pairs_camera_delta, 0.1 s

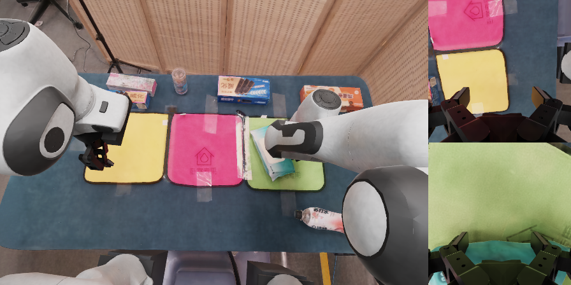R 271 14 869, -1 37 93, 33 88 -35, 85. L -239 7 556, 0 38 93, -10 92 -38, 85. Camera 833, 1 -37 -93

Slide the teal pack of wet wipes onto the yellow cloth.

R: position x=+2 y=+0 z=+0 rotation rx=-0.1 ry=-0.1 rz=+0.0
